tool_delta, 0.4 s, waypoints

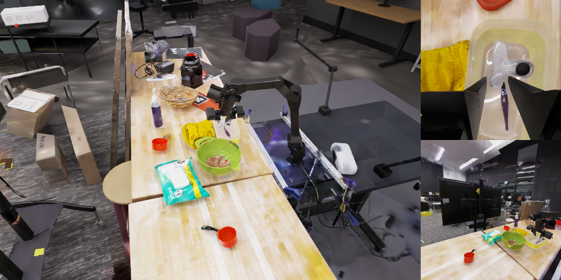R 60 779 1089, -16 93 33, 97 8 25, 35. Camera 831, 0 64 77, 100 0 0

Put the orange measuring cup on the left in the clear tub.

R479487424510498481499
